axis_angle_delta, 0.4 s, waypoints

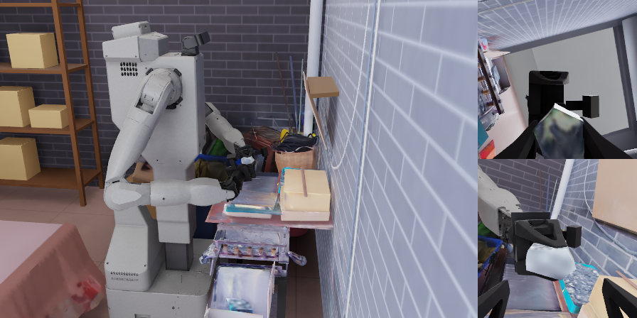R 340 -50 228, 21 96 17, 93 -25 26, 80. L 353 6 232, 21 -97 12, -24 7 97, 35. Camera 509 -1811 905, -10 93 -34, 99 11 0

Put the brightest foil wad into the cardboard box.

right position: 0.1 1.3 -0.1; rotation: -0.65 0.66 0.38 0.7; gripper: 8.1
left position: 0.2 0.1 0.1; rotation: 0.78 -0.58 0.23 0.3; gripper: 3.0
